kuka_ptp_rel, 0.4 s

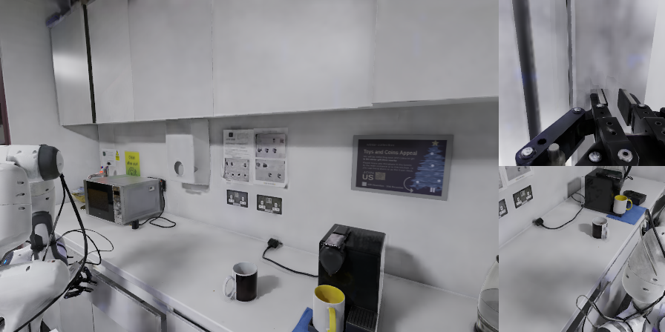R joints 63 16 0 -145 -102 139 65, 313 369 -100, 74 2 -67, -67 -3 -74, 20. Camera -84 -778 559, 80 59 -12, 59 -81 0

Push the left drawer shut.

PTP_REL {A1 -0.76, A2 0.60, A3 -0.67, A4 0.86, A5 -1.68, A6 0.58, A7 0.33}
GRIP(21.0)
